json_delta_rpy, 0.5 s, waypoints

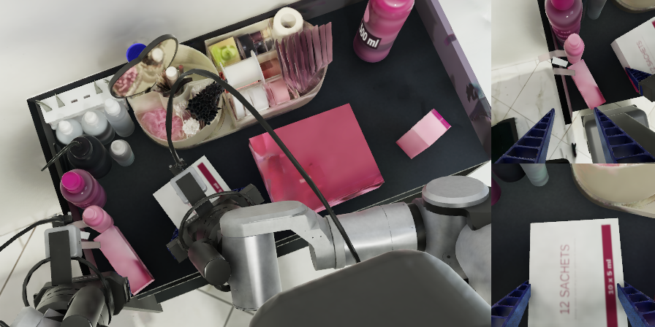R 335 41 19, 47 16 -87, 27 -96 -3, 101. L 281 227 125, 40 -8 -91, -19 -98 0, 55. Camera 142 40 1140, 21 -8 -97, -36 -93 0

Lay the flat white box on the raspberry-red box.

{"right": {"position": {"x": 0.1, "y": -3.9, "z": 31.8}, "rotation": {"roll": -0.2, "pitch": 0.0, "yaw": 0.0}, "grip": 0.83}, "left": {"position": {"x": 0.2, "y": 0.5, "z": -0.2}, "rotation": {"roll": 0.0, "pitch": 0.3, "yaw": 0.0}}}
